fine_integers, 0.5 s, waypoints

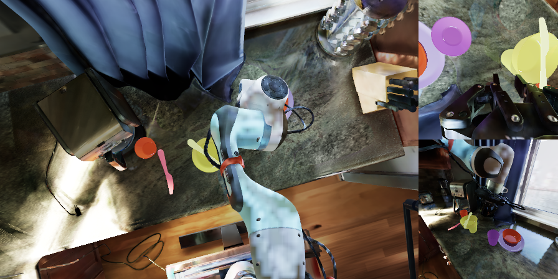R 556 -75 185, -12 27 -95, -43 85 30, 32. Camera 461 27 1300, 7 -2 -100, -24 -97 0
55643,-7505,18494,7019,-29717,-4558,3223

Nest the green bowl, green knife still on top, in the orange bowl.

52328,-4656,17920,7797,-29515,-3909,3184
